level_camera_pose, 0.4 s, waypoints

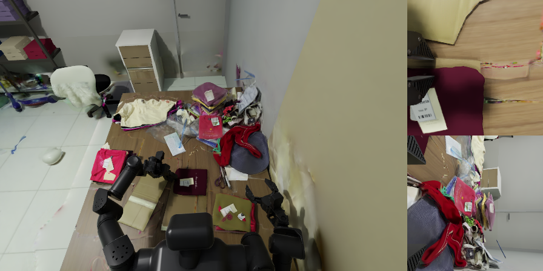R 252 964 474, -31 24 92, 95 2 32, 108. L -232 1154 585, 31 95 5, 95 -30 -6, 25. Camera 1187, -2 77 64, 100 3 0
R563741368469524592595502532108 L442788396531595505595470494025

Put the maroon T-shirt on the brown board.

L444782395530595504595470493027
